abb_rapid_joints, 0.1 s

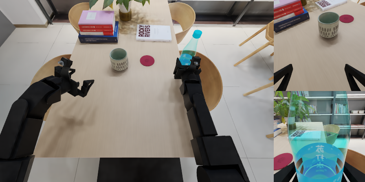R joints -7 2 3 -83 -3 -3 0, 641 -203 119, 100 -1 0, -1 -100 -1, 56. L joints -2 -27 3 104 25 -26 -40, 534 262 128, 78 -35 -52, -48 -87 -12, 99. Torso joints 60. Base. Camera 217 26 558, 49 0 -87, 0 -100 0
T_ROB_R: MoveAbsJ [-6.6,2.2,2.9,-83.0,-2.9,-3.1,-0.3], vmax, fine, tool0;
T_ROB_R: g_MoveTo 55.5;
T_ROB_L: MoveAbsJ [-2.4,-27.2,2.9,103.6,25.2,-25.7,-40.5], vmax, fine, tool0;
T_ROB_L: g_MoveTo 99.4;
Set_torso [60.0];
Set_base [0.0,0.0,0.0];

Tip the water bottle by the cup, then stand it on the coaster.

T_ROB_R: MoveAbsJ [-7.1,2.1,3.5,-82.3,-0.7,-3.5,-1.0], vmax, fine, tool0;
T_ROB_R: g_MoveTo 15.3;
T_ROB_L: g_MoveTo 99.3;
Set_base [-0.2,-0.1,0.0];
